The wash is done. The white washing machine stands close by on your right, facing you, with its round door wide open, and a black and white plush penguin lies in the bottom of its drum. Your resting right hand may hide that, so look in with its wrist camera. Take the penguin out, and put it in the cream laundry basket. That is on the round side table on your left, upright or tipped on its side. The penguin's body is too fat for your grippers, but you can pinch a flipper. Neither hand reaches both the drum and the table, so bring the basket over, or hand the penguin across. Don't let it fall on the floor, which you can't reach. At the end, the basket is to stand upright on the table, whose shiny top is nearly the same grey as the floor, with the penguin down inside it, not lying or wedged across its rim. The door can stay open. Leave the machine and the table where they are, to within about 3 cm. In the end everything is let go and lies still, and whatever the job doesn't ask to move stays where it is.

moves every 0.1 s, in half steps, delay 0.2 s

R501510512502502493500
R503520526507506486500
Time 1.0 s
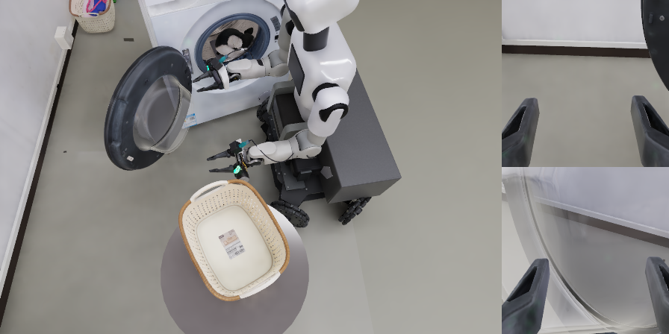C565 R452731439411502455455491589041e533726466 L470734360402505479479504598042e553726378

R506538548516512473500
R510552563521518462500
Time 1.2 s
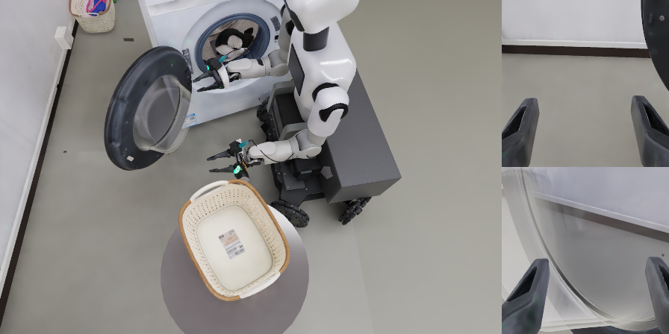C565 R452732441410505456456491589041e533726466 L470734360402505479479504598042e553726378

R510556563528522458500
R506554556532524457500e497496521
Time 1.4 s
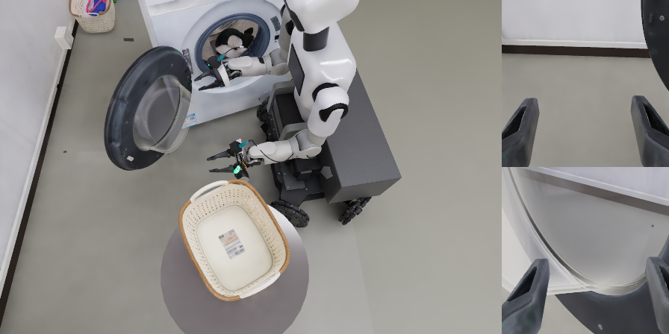C565 R453737446410519462460491591041e534726468 L470734360402505479479504598042e553726378

R507544550538528463500e491498515
R509534543541530469500
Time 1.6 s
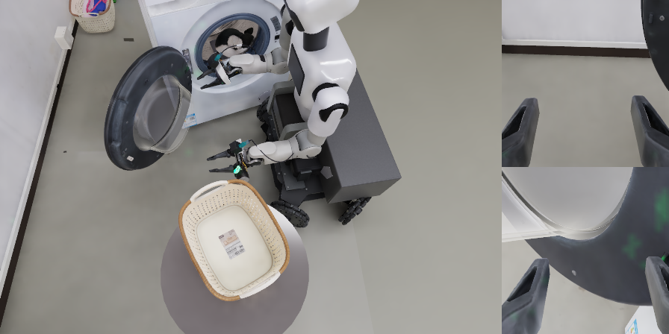C565 R454743453411538473466486593041e535726469 L470734360402505479479504598042e553726378

R514522546544534478500
R517512551546536488500
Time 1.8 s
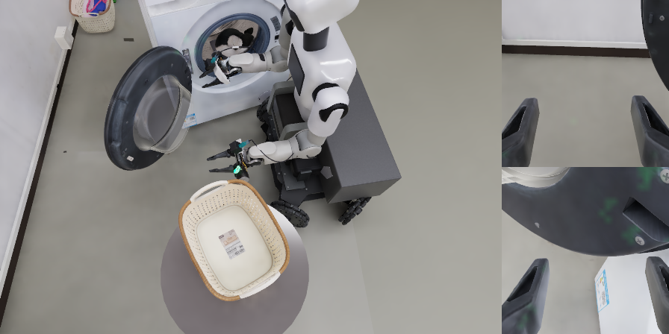C565 R455748459415552490474476594041e534726471 L470734360402505479479504598042e553726378

R531506556545536499500
R543502561543538506500
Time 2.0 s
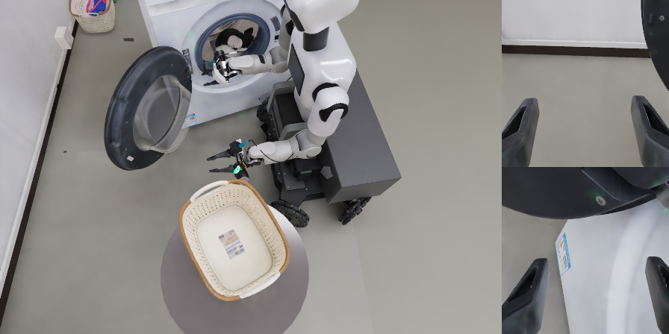C565 R456749464419558511484461591041e534726470 L470734360402505479479504598042e553726378

R558498572536536513500
R567492576530534521500e554496519
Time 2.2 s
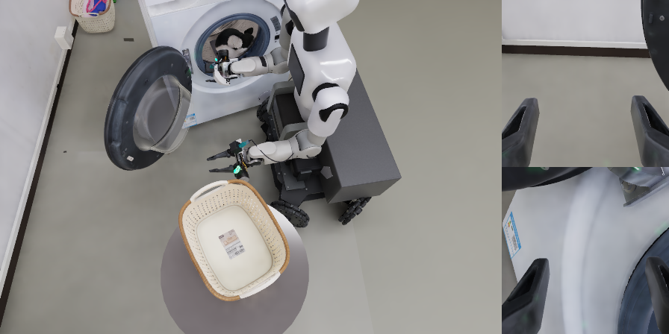C565 R460750471422553532497446584041e536726469 L470734360402505479479504598042e553726378

R577490583519534526500e563490521
R580488585511530528500
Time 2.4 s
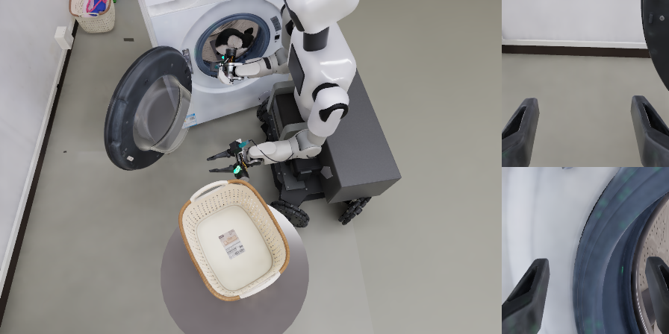C565 R466749479424543548512437576041e541726470 L470734360402505479479504598042e553726378

R581488589500532525500
R578486587491530523500
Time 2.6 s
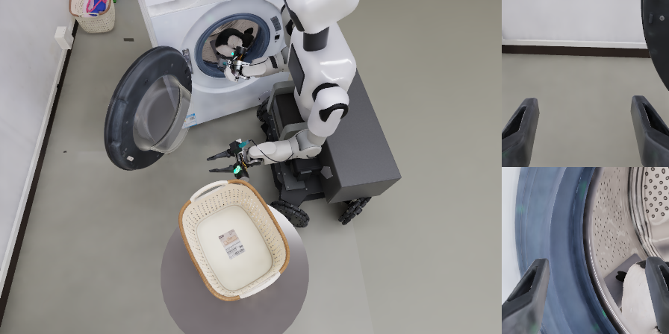C565 R474747487426532559528435570041e547725472 L470734360402505479479504598042e553726378

R561486575490524519500e544488485
R547488562491520515500e531492476
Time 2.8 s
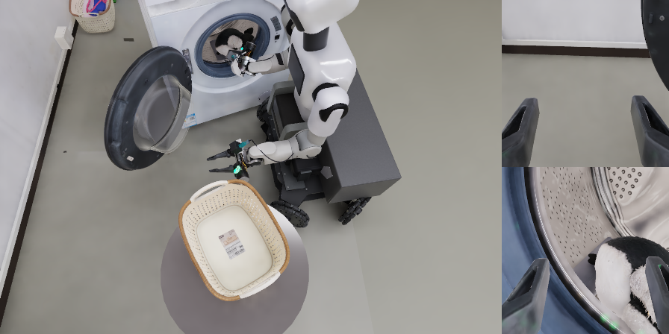C565 R482746497431526567542439567041e553723474 L470734360402505479479504598042e553726378

R531494541490514509500
R519496526495508505500
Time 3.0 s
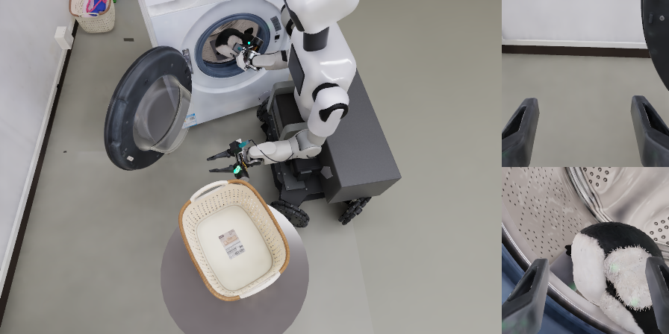C565 R487744504434524572551445565041e557722473 L470734360402505479479504598042e553726378

R507496511
R503498503
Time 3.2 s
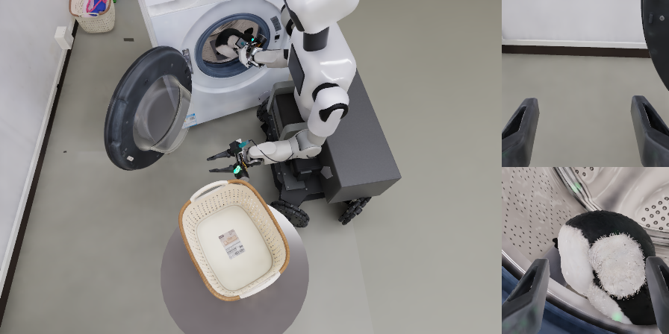C565 R490744508437525574556448565041e559721472 L470734360402505479479504598042e553726378

hold
hold
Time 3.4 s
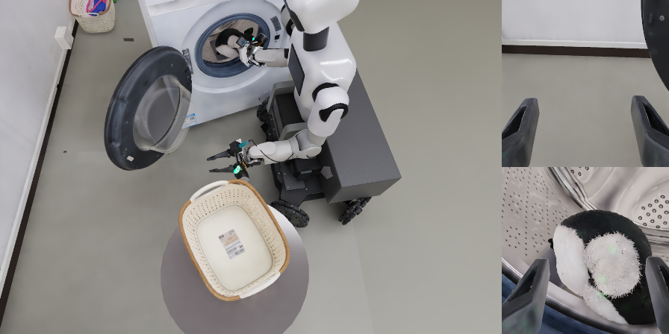C565 R491744509438524574557449564041e559721472 L470734360402505479479504598042e553726378

R502504500504498493500 L516498492501500498500
R504506499509496487500 L533496485503500497500
R506514500517494477500 L571494469510496491500
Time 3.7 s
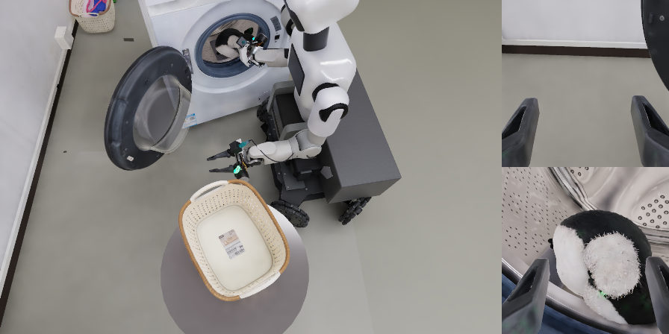C565 R491744509438524574556448564041e559721472 L470734360402505479479504598042e553726378

R508520500525492467500 L599492458515494488500e594490480
R509522502527490460500e502500500 L616490454517490485500e607480481
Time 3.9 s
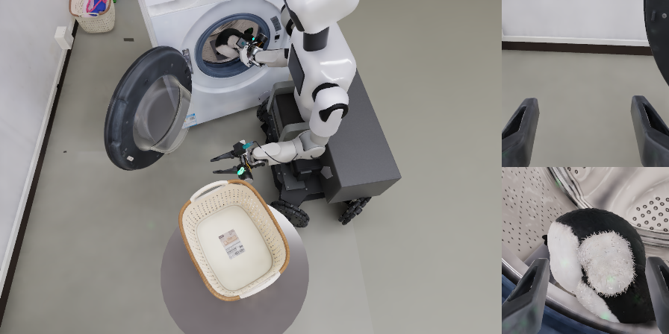C565 R491744509438524575552442562041e560721473 L475733358403507479479501598042e558726377

R509524504527488460500e500500502 L618488453518488483500
R510524508527490460500 L615482448518484481500
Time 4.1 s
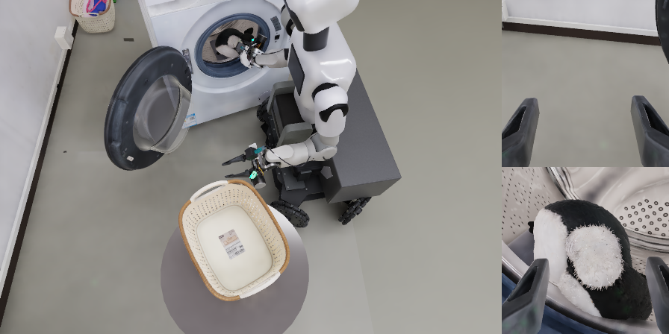C565 R492746509439525575542430558041e560721473 L486732353404513477476496597042e568725376

R508522508526490458500 L612476444518482481500
R506520509526490458500 L600466433514480484500
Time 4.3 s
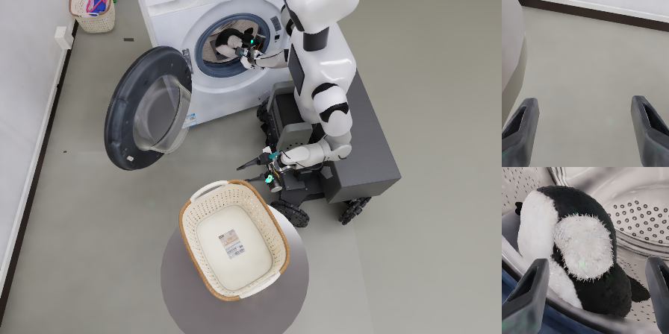C565 R493749509440526575528419551041e560721474 L498730348406521473471490595042e578722376

R506520509524490457500 L589458421511478485500
R505520511524490457500 L579448416509476485500
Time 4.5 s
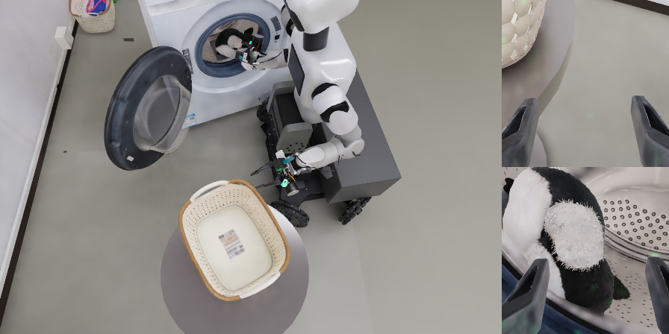C565 R494751510441528576513411543041e559720475 L509727342409529469464486592042e586717375

R503520514524490457500 L573442413507476486500
R502520514522492455500 L566434413507476488500
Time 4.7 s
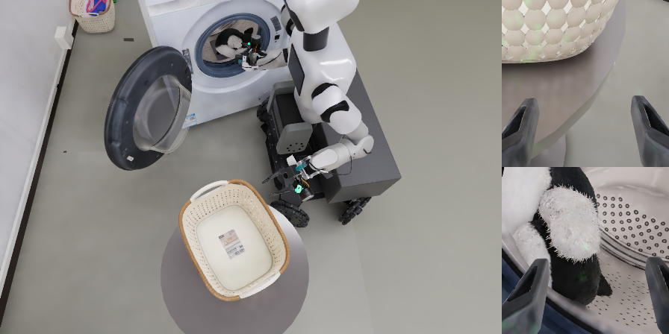C565 R495753511443531576497407535041e559720477 L518722333414535463455484588042e590714373

R500518515522492455500 L564430413508474490500
R500516516520492456500 L556426413508472490500
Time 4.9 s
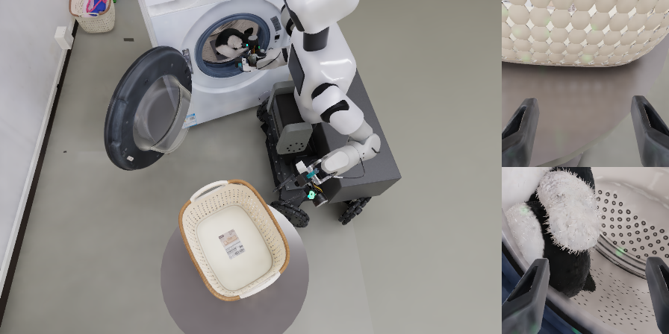C565 R495755513446533577480406527041e558720479 L525716324419540457447483583042e593710370

R500514516520492456500 L547422411510472491500
R500514516520494456500 L523426405514472490500
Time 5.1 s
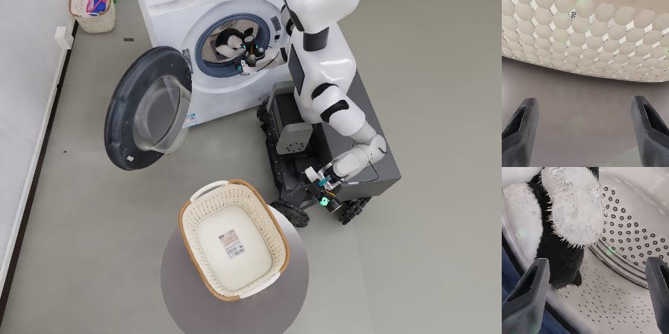C565 R495757514450536578464409519041e556720481 L532709315426545451438482577042e594706364

R501514518517494454500 L503432398516470490500
R499510519517494454500 L478454400520468489500
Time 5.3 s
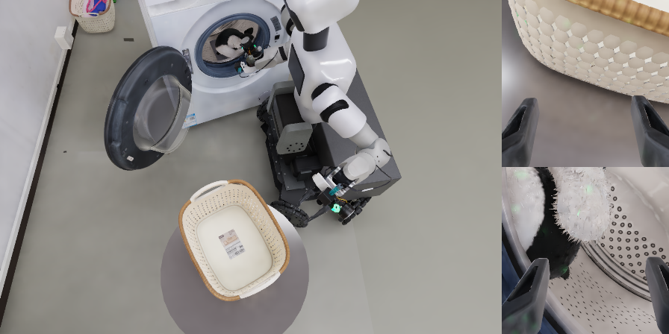C565 R496758516454539580449415512041e555719483 L536701305433550445430481569042e593701356

R499508519518494456500 L465476406525466485500
R500506515513496464500 L465496428522470482500
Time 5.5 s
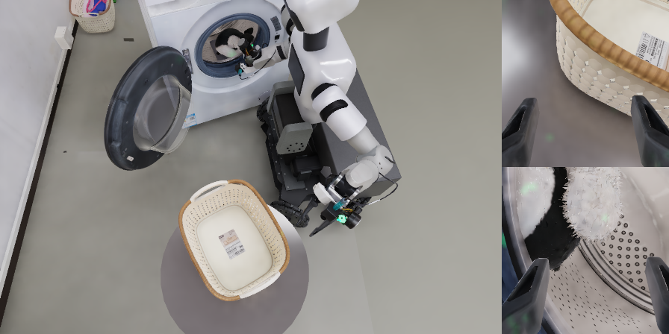C565 R496760518459541581434425505041e552719485 L536695295442557442421480558042e589695347

R501504512509498471500 L470504448518474483500
R500502508505498480500 L482506470512484489500
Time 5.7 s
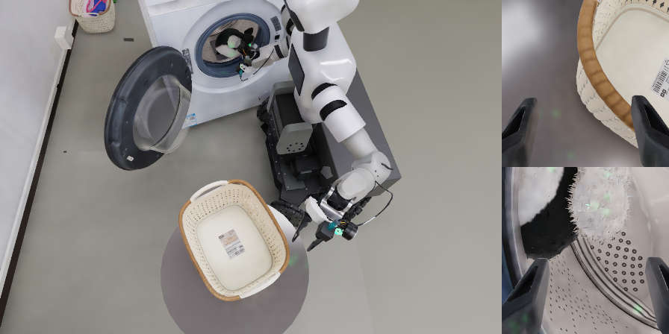C565 R496761520464543583424436500041e550719486 L532694285453566441414480546042e582688339

R499500504503498489500 L489502482506490492500
L496502493503494495500
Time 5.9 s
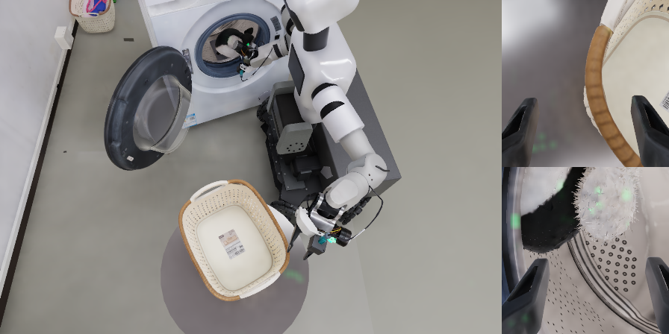C565 R496761521467543584419442498041e549719487 L530694281461571441410482539042e578683335

hold
hold
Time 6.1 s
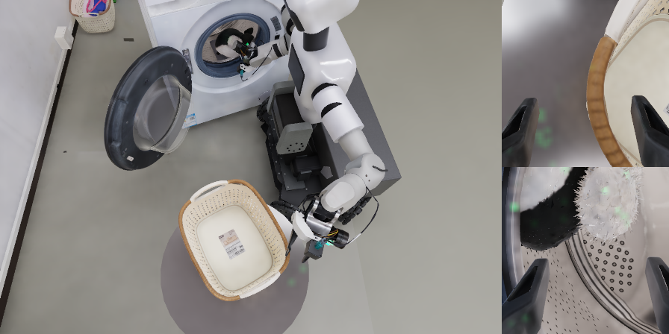C565 R496761521469544584416446497041e549719488 L529695279465573442408484535042e575681334

hold
hold
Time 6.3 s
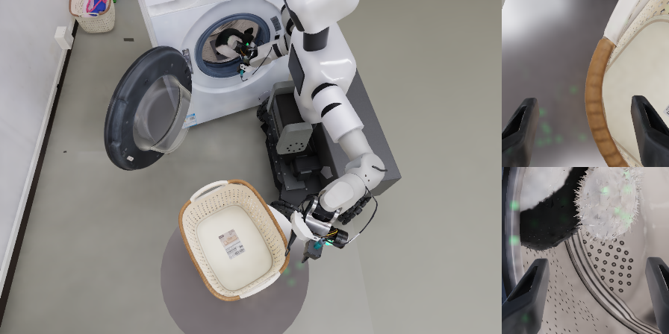C565 R496761521469544584416446497041e549719488 L529695279466574442407484534042e575681334

R496502507503498503500 L494510493
R491504515504498507500 L486522487
R485510529504498507500 L481548490
R479514540504496509500 L481570497
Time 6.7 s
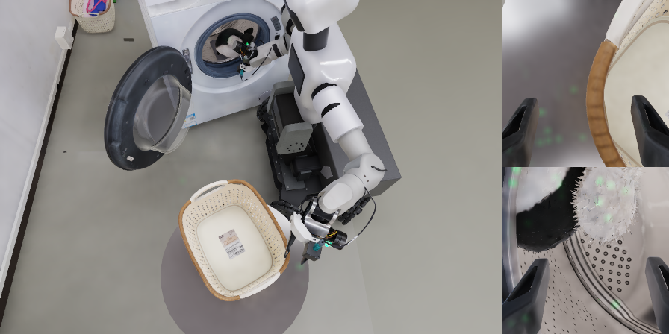C565 R496761522468542585417445496041e548719488 L528696278466574441407484534042e574680333

R481512538501498506500 L486568502
R485512531 L490558502
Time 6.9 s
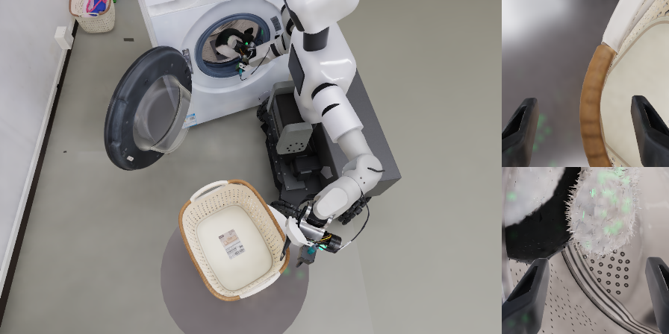C565 R494763526465540585419442494041e546719489 L526702277466573441407484534042e573681333

R488510519 L494540501
R493506512 L496524501
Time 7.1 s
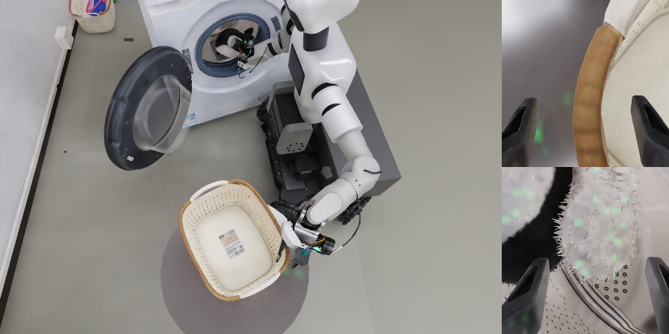C565 R492764530465539585419441493041e542719489 L525709277466573441407485534042e572682333

R497502505 L498510500
hold
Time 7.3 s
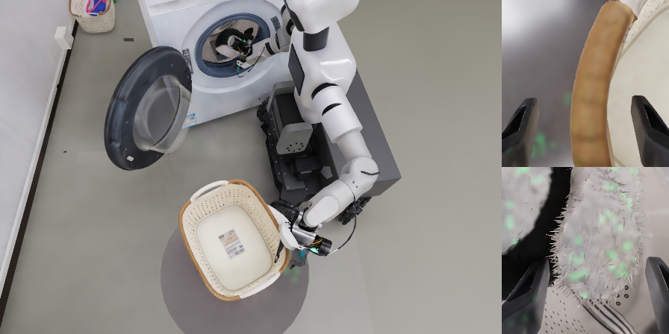C565 R491765532465539585419441494041e540719490 L524713278466574441407485534042e572682333

hold
hold
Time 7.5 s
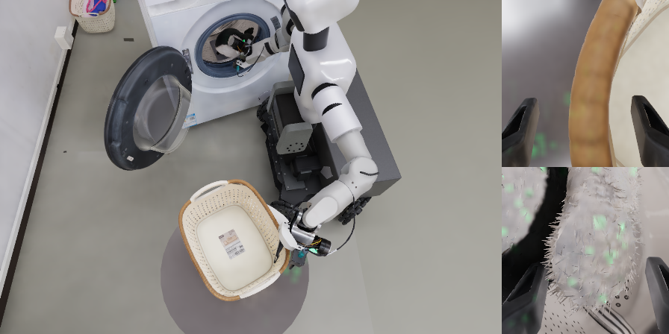C565 R491765532465539585419441494041e540719490 L524713278466574441407485534042e572683333

R495502505500500500492 L498498500500500502491
R493504512500500500492 L499498502501500504491
R494502508500500502462 L499500502500500502462
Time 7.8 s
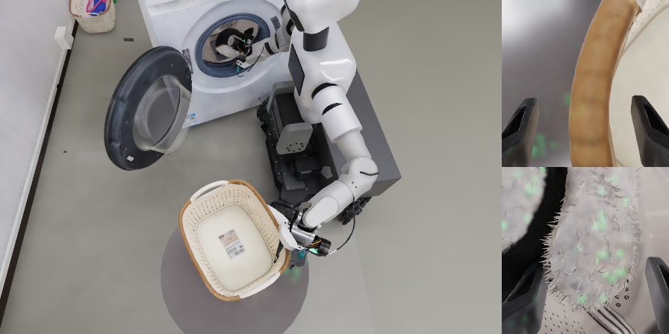C565 R491765532465539585419441494040e539719490 L524713278466574441407484534040e572683333

R499500502500500502466 L500500500500500500466
R500500500500500500477 L500500500500500500480
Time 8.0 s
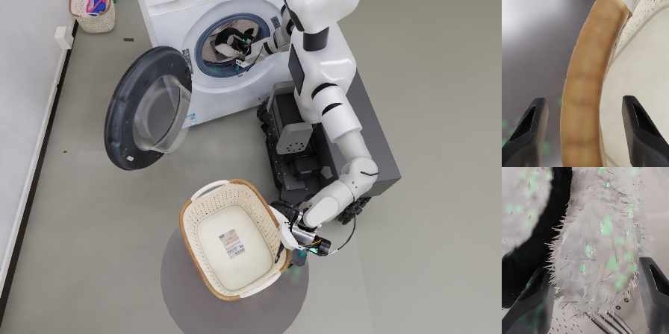C565 R490766533465539585419441494029e538719490 L524713278465573442408483534027e572683333

R500500500500500500481 L500500500500500500486
R500500500500500500481 L500500500500500500487
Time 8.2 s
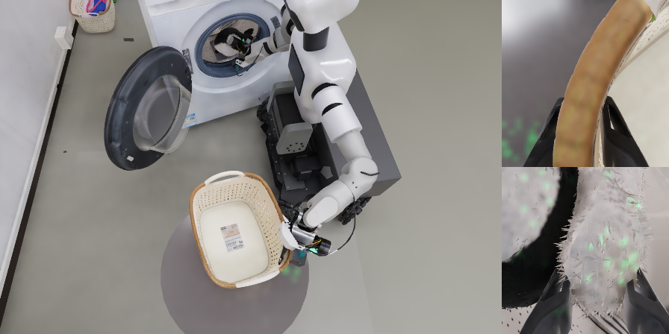C565 R490766534465539585420441494020e538719490 L524713278465573442408483534014e572683333

R500500500500500500481 L500500500500500500487
R494490501504500501490 L500490500
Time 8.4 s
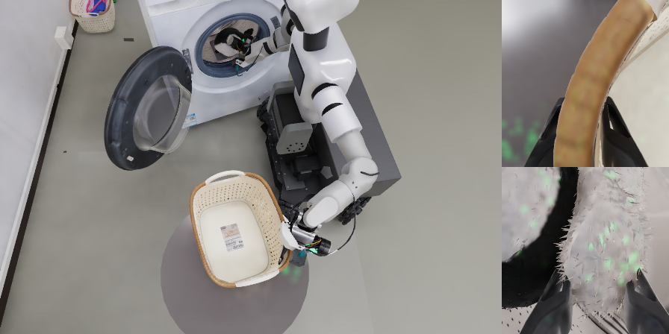C565 R490766534465539585420441494020e538719490 L524713278465573442408483534014e572683333

R490482501506500500490 L500482500
R483468504511502503490 L500468500
R481458507516504504490 L498460500
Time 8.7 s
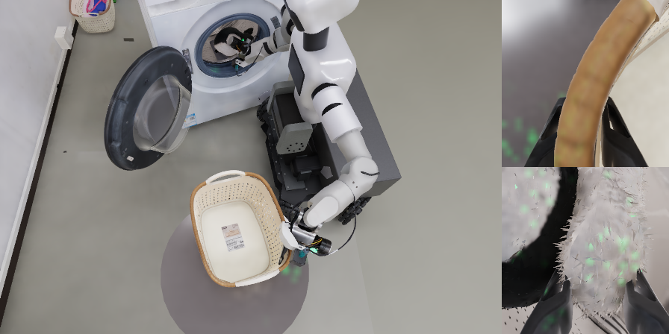C565 R490765534465538586420441493020e538719490 L524712278465574442407483534014e572683333

R483464504511504503490 L498466500
R486474502507502504490 L498474500
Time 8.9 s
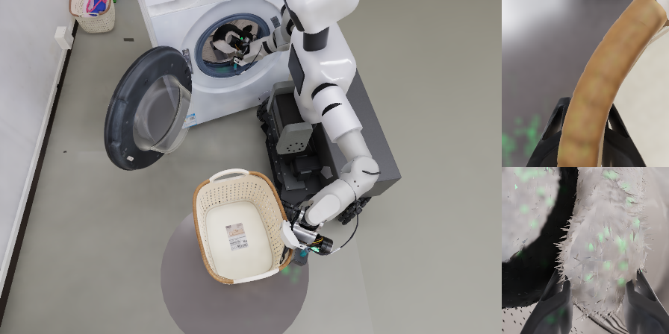C565 R488761534465533588420440491020e538719490 L524709278465574442407483534013e572682333

R492486502 L500486498
R497494503 L498494499
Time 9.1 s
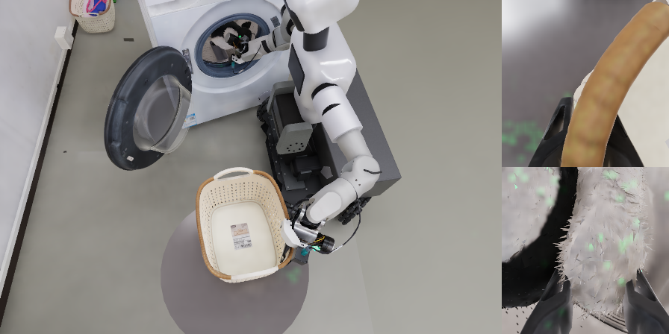C565 R486758534466530589421440490020e537718491 L524706278465574442407483534012e572681333

hold
hold
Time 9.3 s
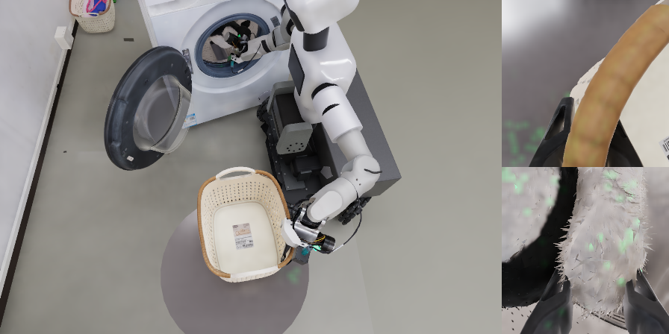C565 R486757534465529589421439489020e537718491 L524705278465574442407483534011e572681333

hold
R496492491500500506490 L495498503504500507490
R491484480496498516490 L488496509505500513490
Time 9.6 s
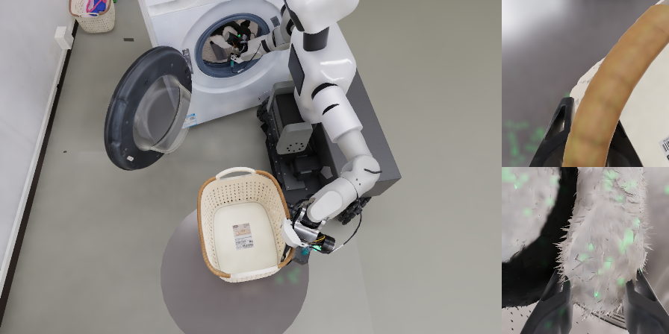C565 R486757534465529589421439489020e537718491 L524704278465574442407483534011e572681333

R489472455489494530490 L476494519513502526490
R488458437484490541490 L465490525518502537490
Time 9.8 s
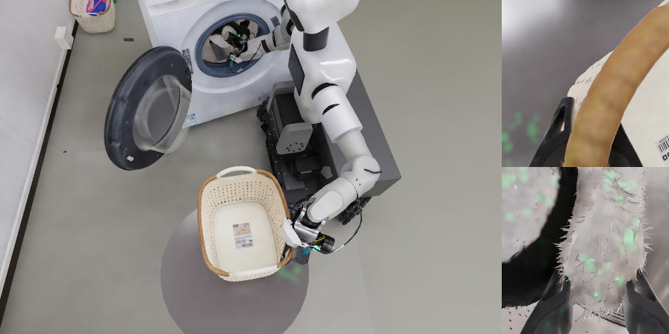C565 R485755533464528589424436489020e538718490 L523704278463573443408480534011e572681333

R500454430478488545490 L459492527519504541490
R513454431475488546490 L456494528518504539490
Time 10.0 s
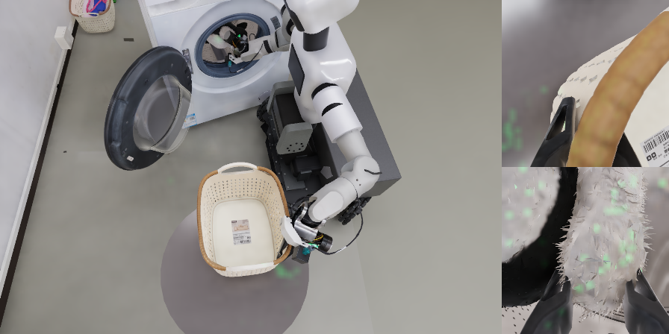C565 R483752528458527587433427490020e541719490 L520704281455572447411469533010e572683333

R533458436470486543490 L449504528515508533490
R547462440467484540490 L443510529511510528490
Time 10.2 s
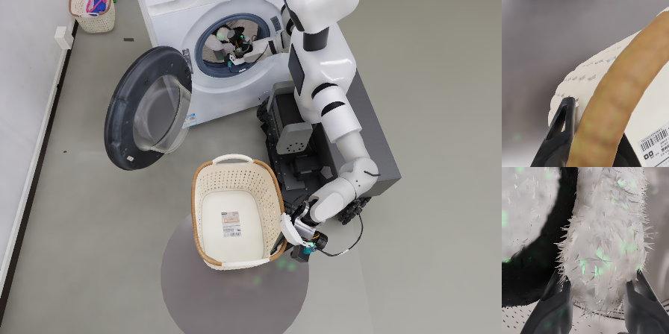C565 R483747520449526582447416494020e547719488 L516703283444568452417454531010e572685333

R558462452464482536490 L440512530508512523490
R564460461461480535490 L435510529503514520490
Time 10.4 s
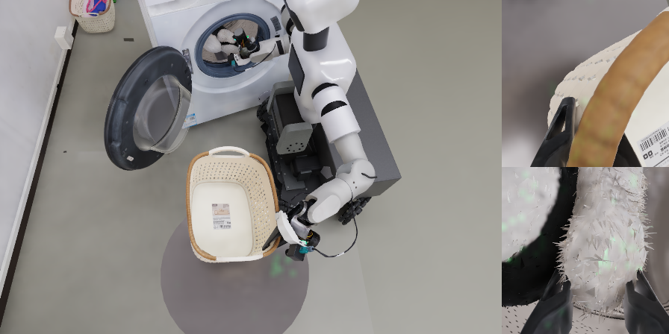C565 R486742513440526576461408502020e555717487 L511704286436564457423444531010e571687334

R570464467460476529490 L431506530502516514490
R572468467458474523490 L429502531501518510490
